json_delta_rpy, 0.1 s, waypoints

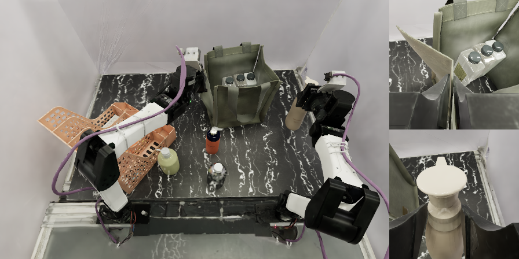R 389 -403 237, 98 -8 -18, -9 -99 -5, 46. L 444 -11 282, 92 -36 -18, -31 -92 23, 3. Camera -125 10 846, 51 2 -86, 0 -100 -2

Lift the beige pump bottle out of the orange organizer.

{"right": {"position": {"x": 18.7, "y": -19.2, "z": 4.1}, "rotation": {"roll": -3.2, "pitch": -8.4, "yaw": 1.5}, "grip": 0.01}, "left": {"position": {"x": -0.2, "y": 0.7, "z": -2.8}, "rotation": {"roll": 0.0, "pitch": 0.2, "yaw": -0.1}, "grip": 0.00}}
